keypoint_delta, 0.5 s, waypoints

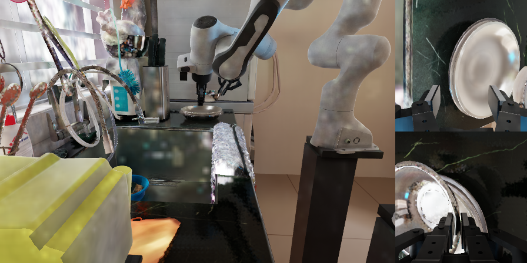R 115 177 1223, -48 88 3, 88 48 -4, 8. L 11 172 1029, -4 79 61, 0 -61 79, 50. Camera 296, 0 29 96, 100 0 0

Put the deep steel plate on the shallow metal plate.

R477505465505503493491495494 L507463467507499504506504497
